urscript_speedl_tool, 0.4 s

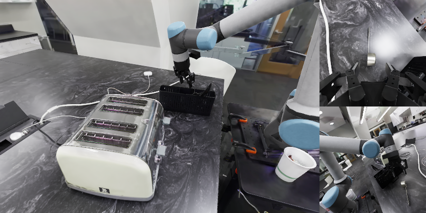R 150 370 748, 28 94 19, 55 0 -83, 58. Camera 462, 2 57 82, 100 -3 0

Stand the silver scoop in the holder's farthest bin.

speedl(in_tool([0.015, -0.007, 0.116, 0.02, 0.00, -0.03]), a=5)
rq_move(81)
